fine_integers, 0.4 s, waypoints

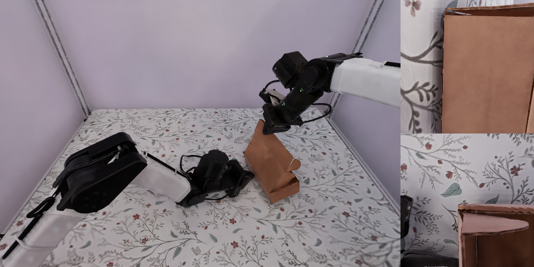R 398 -172 178, 30 31 -90, 28 -93 -22, 1. L 350 -140 33, 45 -83 -33, 17 -28 95, 0. Camera -91 8 578, 77 2 -64, 2 -100 -2
39831,-17205,17756,-28033,-3458,-4943,84,35034,-13952,3313,18542,4816,3284,0

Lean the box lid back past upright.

39831,-17205,17756,-28033,-3458,-4943,0,35180,-14253,4495,18202,4612,3325,0
